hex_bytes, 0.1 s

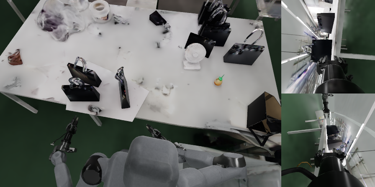R 58 1249 342, -71 4 71, 4 -100 9, 38. L -474 1241 403, 23 4 97, 9 99 -6, 35. Camera 1269, 0 90 44, 100 0 0

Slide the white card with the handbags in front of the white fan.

8957CB8DA7EB8497C09097D28468408267DE844991
